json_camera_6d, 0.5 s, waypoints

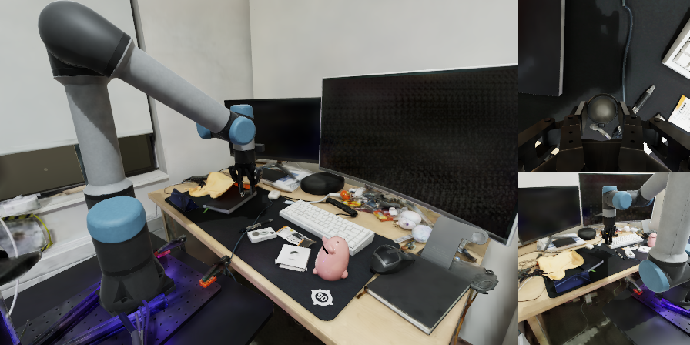R -45 61 939, 4 95 32, 91 10 -40, 36. Camera 487, -4 -94 -33
{"arm": {"position": [-0.045, 0.061, 0.939], "rotation": [0.412, -0.311, 0.857, 0.910, 0.099, -0.402], "gripper": 0.036}}

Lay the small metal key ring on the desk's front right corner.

{"arm": {"position": [-0.045, 0.052, 0.935], "rotation": [0.416, -0.310, 0.855, 0.909, 0.100, -0.406], "gripper": 0.000}}
